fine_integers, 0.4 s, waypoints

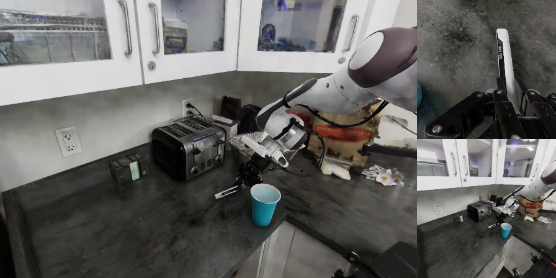R 636 -100 39, 3 70 -71, 100 -4 0, 19. Camera 72 333 591, 79 -42 -44, -46 -89 2
63633,-10032,3871,-17984,-17354,-7409,1892

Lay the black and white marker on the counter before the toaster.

64110,-9355,2815,-17783,-17237,-7595,12
